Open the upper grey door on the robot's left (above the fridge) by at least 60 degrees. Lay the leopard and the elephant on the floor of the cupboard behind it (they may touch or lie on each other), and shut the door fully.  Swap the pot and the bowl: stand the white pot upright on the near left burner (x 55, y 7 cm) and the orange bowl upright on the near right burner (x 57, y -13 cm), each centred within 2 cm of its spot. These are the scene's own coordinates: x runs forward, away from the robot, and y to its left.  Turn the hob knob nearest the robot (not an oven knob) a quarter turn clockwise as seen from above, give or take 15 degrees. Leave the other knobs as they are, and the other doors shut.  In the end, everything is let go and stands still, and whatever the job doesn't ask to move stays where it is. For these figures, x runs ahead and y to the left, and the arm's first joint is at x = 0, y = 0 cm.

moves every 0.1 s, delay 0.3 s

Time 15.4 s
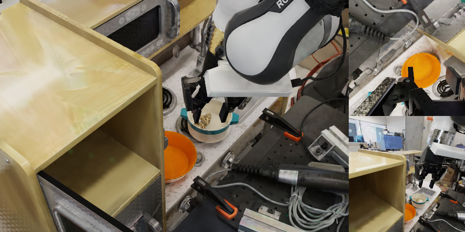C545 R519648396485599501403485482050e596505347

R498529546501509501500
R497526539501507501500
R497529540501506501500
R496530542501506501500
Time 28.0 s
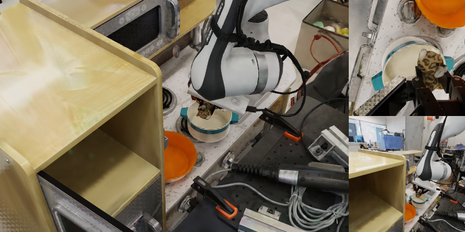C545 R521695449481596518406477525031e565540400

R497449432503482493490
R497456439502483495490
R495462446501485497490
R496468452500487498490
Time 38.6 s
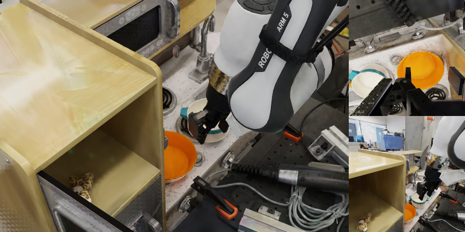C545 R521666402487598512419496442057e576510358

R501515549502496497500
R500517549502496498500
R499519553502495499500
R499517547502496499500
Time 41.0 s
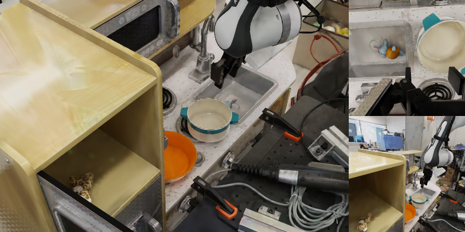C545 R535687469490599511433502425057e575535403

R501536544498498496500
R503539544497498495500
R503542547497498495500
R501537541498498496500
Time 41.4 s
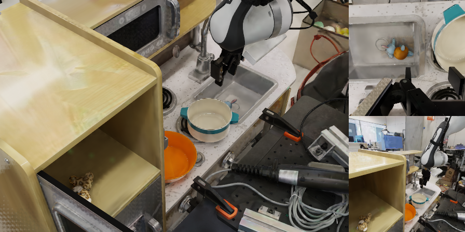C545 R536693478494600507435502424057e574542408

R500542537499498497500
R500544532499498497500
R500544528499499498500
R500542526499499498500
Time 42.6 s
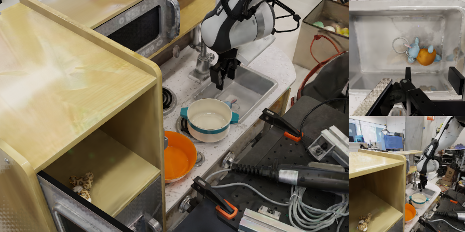C545 R540713495503600502438503422057e571566418

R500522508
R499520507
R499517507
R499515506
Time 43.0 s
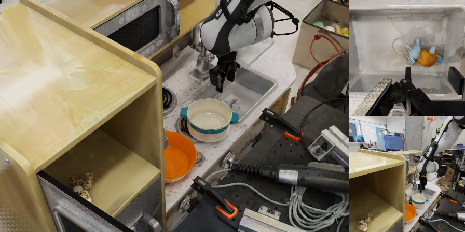C545 R540716496503600501438503422057e571569419

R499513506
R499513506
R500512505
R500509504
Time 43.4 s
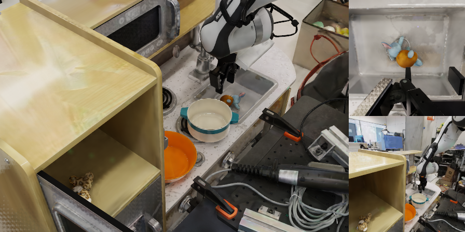C545 R540717496503600501438503422057e571571419

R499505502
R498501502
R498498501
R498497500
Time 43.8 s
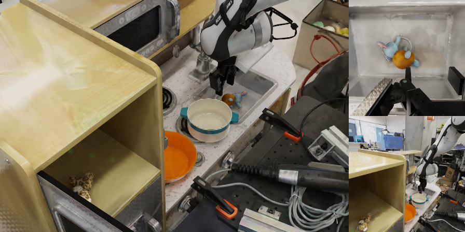C545 R540720497503600502438503422057e571573420

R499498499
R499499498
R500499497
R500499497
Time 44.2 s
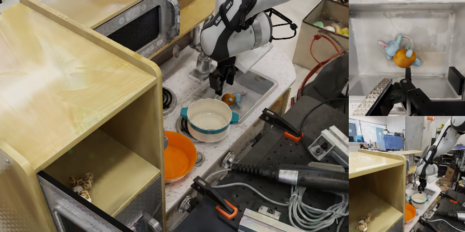C545 R540721498503600502438503422057e571574420

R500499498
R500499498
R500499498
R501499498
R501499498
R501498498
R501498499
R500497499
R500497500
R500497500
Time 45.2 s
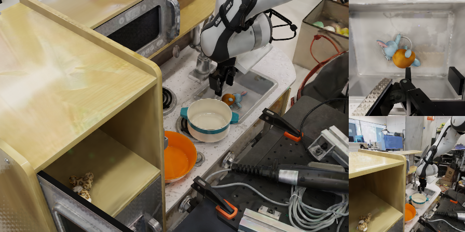C545 R539721497503600502438503422057e571574420

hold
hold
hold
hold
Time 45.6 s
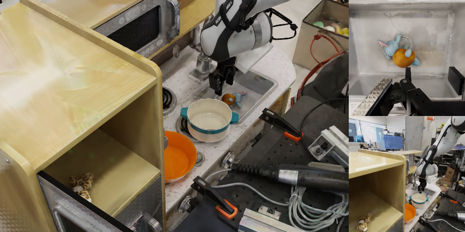C545 R539720498503600502438503422057e571574420

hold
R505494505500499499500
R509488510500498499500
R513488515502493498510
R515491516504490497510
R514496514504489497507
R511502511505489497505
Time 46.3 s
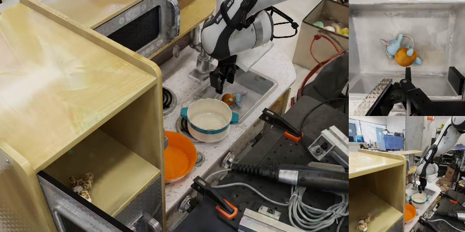C545 R540719499502600503439504421058e571573420

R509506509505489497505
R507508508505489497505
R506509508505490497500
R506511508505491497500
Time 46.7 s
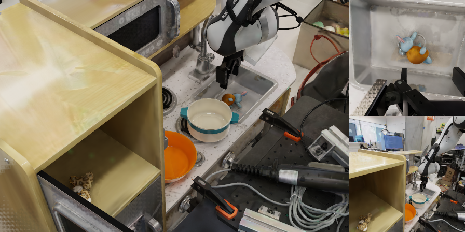C545 R544717503504600507447507415070e573572421

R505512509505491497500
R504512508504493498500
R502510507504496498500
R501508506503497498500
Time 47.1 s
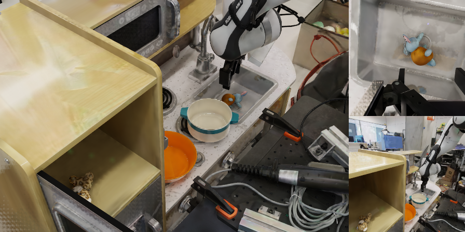C545 R545717504505599510455511411072e573572421

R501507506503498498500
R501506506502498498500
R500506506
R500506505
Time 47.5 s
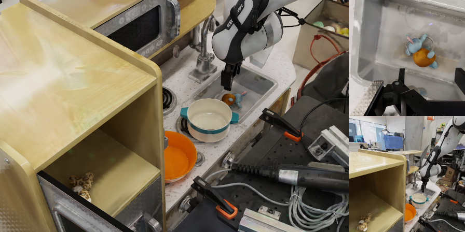C545 R546719504505599512459513410072e573573421

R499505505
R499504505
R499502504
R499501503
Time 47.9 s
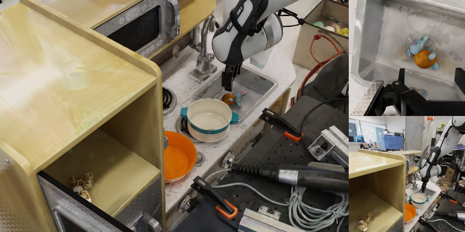C545 R546719504506599513460514409072e573574421

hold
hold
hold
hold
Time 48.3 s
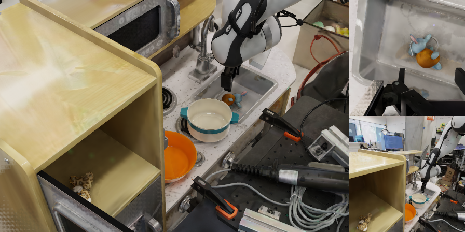C545 R546720506506599514461515409072e572575421

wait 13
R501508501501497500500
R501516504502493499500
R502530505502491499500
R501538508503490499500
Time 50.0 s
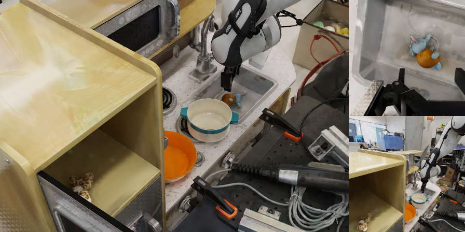C545 R546721506506599514460515409072e572576421

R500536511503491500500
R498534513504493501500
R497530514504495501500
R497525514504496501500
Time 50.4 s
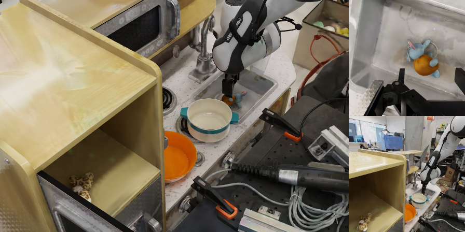C545 R547727504508599513465515407072e572580421

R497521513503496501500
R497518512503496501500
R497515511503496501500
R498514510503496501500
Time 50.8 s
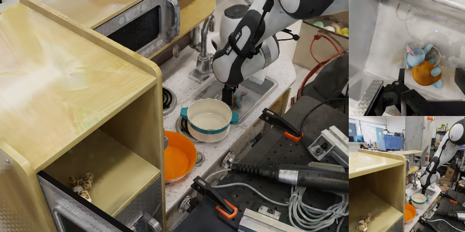C545 R547735505508599514467516407072e572588422

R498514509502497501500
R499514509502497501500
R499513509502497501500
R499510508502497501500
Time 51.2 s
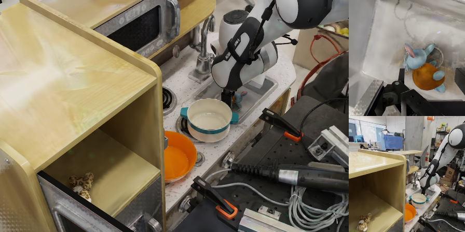C545 R547739505508599515468516407072e572593421

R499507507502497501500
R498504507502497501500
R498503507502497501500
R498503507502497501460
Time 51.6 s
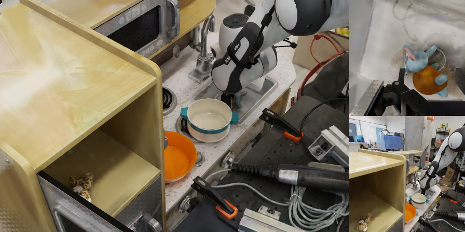C545 R547741506508599515468517407072e573596421

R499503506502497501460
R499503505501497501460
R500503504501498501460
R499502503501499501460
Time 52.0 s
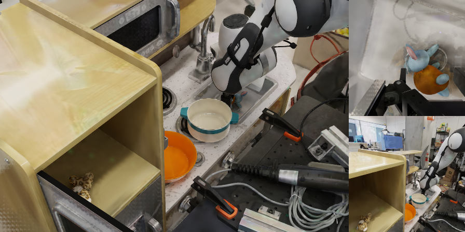C545 R547741506507599515468517407064e573596421

R499501501501500501460
R499501499500500501464
R499501498500500500464
R500501498499500500464
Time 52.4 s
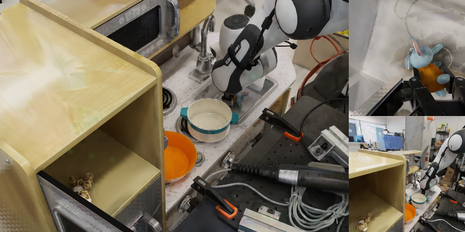C545 R547742508507598517470518406037e573598421

R500501498
R500501498
R500501498
R500501498
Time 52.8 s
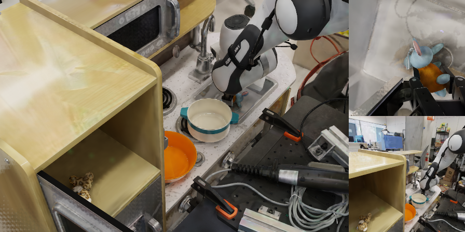C545 R547742508506598517471518406037e573598421

R500501498
R500501498
R500501498
R500501498
R500501498
R500501498
R500501498
R500501498
R500501498
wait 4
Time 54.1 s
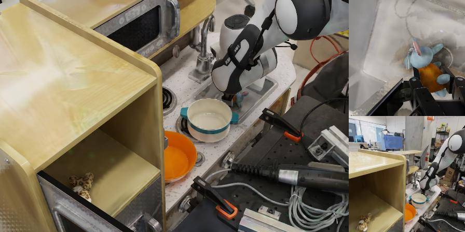C545 R547742508506598517471518406037e573598421

R499488496
R498475494
R497452490
R496430487
R497412480501505503490
R499424482501505503490
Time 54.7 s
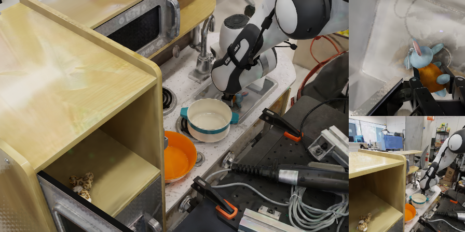C545 R546741507506598516471517406037e573596421

R503422472501509505490
R505429462501515509490
R506431454501521512490
R506432447501524514490
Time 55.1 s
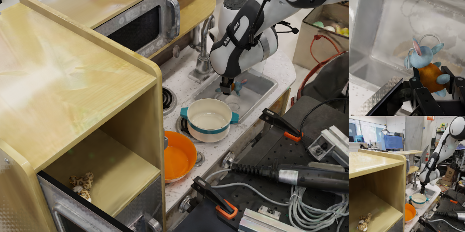C545 R544725505505599516469516406037e572580421

R507445457501518511490
R507444456501519511490
R504442450501520511490
R500437440501522512490
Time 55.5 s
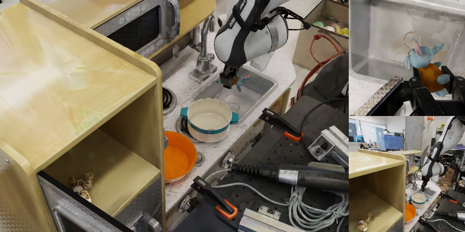C545 R543711496498599515452512413037e574562418

R501447452502517509490
R500452453502513506490
R500457457502511505490
R498459456502511504490
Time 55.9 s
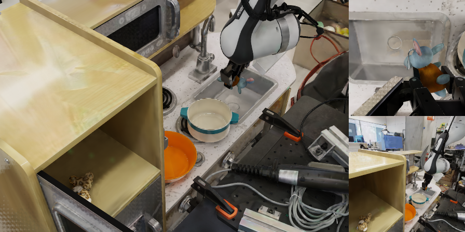C545 R542701483490598515437505423037e577549414

R498464464502509503490
R496464463502508502490
R494464461502508502490
R492464458503508501490
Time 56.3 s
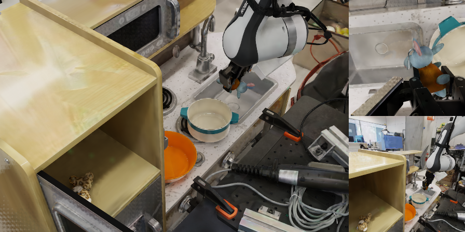C545 R540693470487598514430501429037e577539407

R495467465503507501490
R495467465503506501490
R496466464503507501490
R496465462503507501490
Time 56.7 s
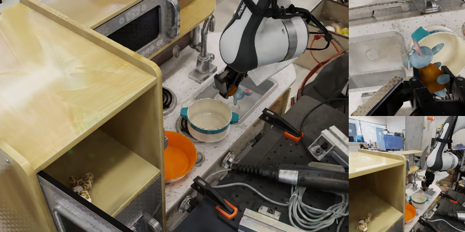C545 R536689459487598513427500432037e575533401

R498468469503507501490
R496467467503507501490
R496466465503507502490
R495466461503508502490
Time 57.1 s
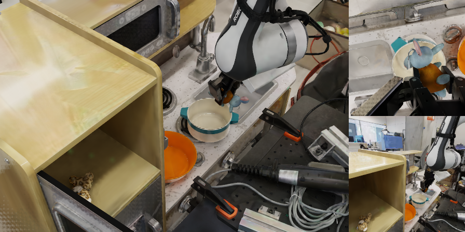C545 R532685448489599512425499434037e572528393

R496469467503507502490
R495468466503507502490
R495468464502507502490
R493467460501508502490
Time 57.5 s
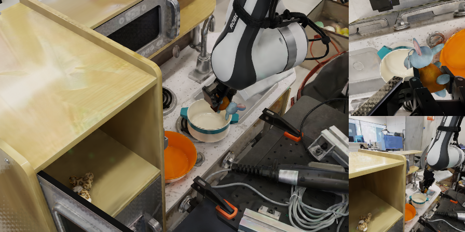C545 R529680437490599512422500437037e569523384

R495470465501507503490
R493471463500508504490
R493472461500509504490
R492472457499509504490
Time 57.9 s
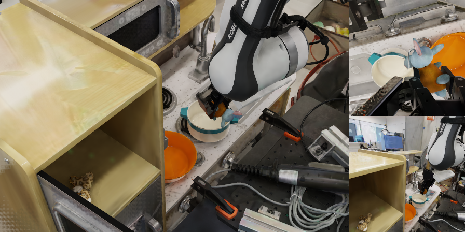C545 R526676427491599513420501440037e567518374

R493474463499508504490
R491476460498509506490
R490477459498511507490
R489478455497512508490
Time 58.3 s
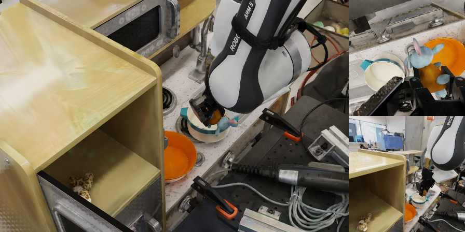C545 R522671417491599514417500444037e568515365

R490480461497511507490
R488482459497512508490
R487483459496513509490
R485484454496514510490
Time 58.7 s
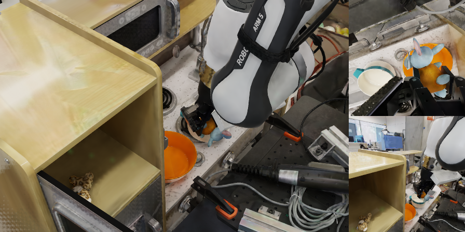C545 R518668406489598514413497450037e570512357

R488486462496512510490
R486486462497513511490
R485487462497515512490
R481487458497517514490
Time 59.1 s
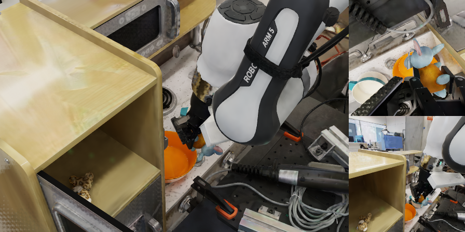C545 R513666394486598513409492459037e572511352

R485488464497514512490
R480491468497515513490
R474493474498517514490
R471495479499517514490
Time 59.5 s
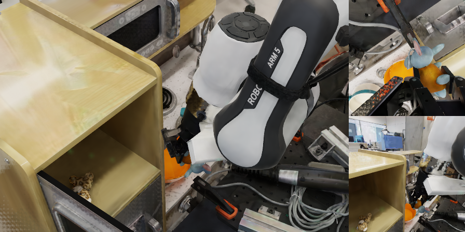C545 R507665383479597513406484470037e572511348

R465502490501516514490
R458507501502516514490
R457510509503516513490
R455513518504515512490
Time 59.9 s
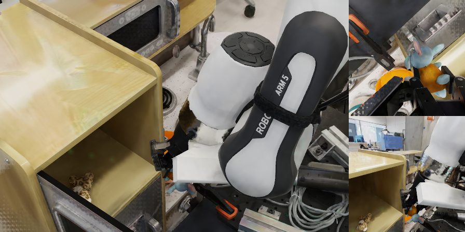C545 R500664373471595514405474483037e569512346

R453514522504514512490
R455513522504512512490
R457512522504511512490
R461510521504511511490
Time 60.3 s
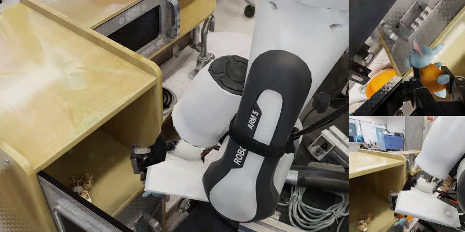C545 R490667374464591521407465494037e558518343

R464507518503510511490
R468504515503508510490
R474500512502507509490
R480501509501506507490
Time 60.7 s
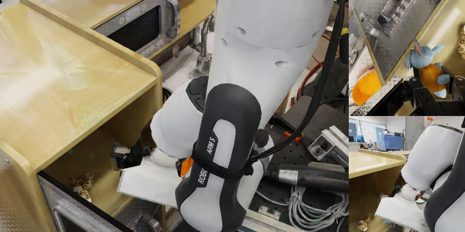C545 R479673380460587528409458501037e547527341

R484502508501506506490
R487504507501505506490
R488505506501505505490
R489506506501505505490
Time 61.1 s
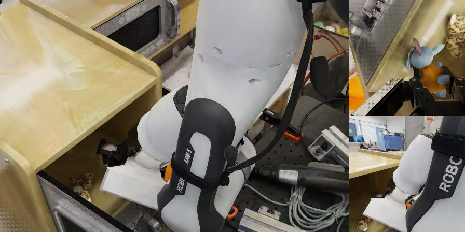C545 R472673383457584532412453504037e543532340

R490507506501504504490
R491507505501504504490
R494507504500504503490e492512491
R497507503500503503490e493510492
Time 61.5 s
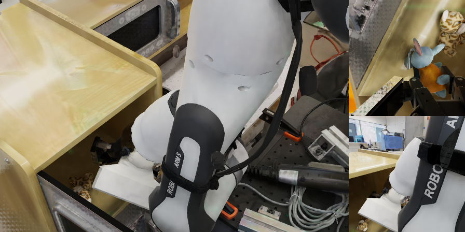C545 R469673385455582534413450505037e541534340

R499507502500503502534
R500506501500502502534
R500506501500501501534
R499504501500501502525
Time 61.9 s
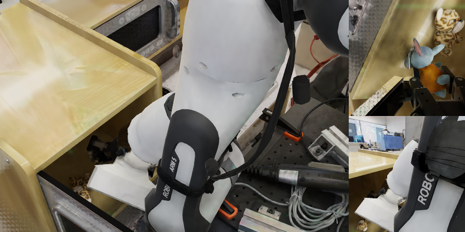C545 R467673386454581536414449507037e539535339

R498500502500501502517
R496494502500501503508
R497491501
R498491500
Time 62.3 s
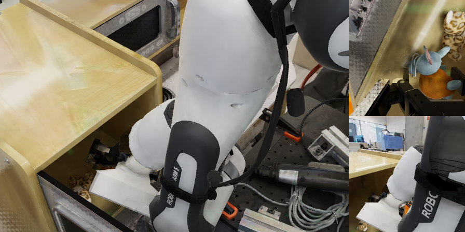C545 R468677386455582536414449507066e538537337

R499493499
R500494498
R501495498
R501496499
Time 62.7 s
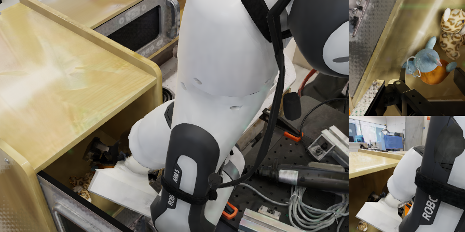C545 R467676386454581537415448508070e537538337

R502496499
R503497499
R504499499
R504500500
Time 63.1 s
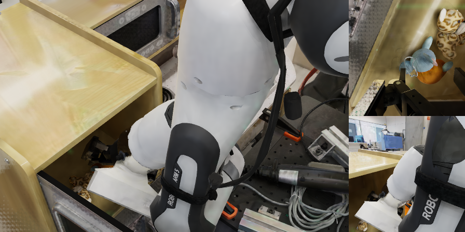C545 R466675386453580537416447508070e538538337

R503501500
hold
hold
hold
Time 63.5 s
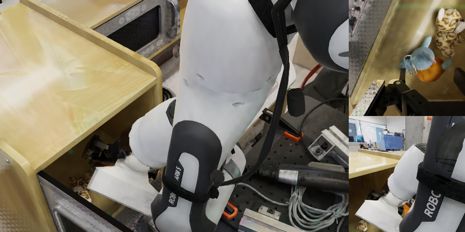C545 R467675386453580536416447508070e538537337

hold
R506492494
R514484488499499499500
R525477482495497495491
R534473478492494491491
R532475481492493490494
R534474482489491487491
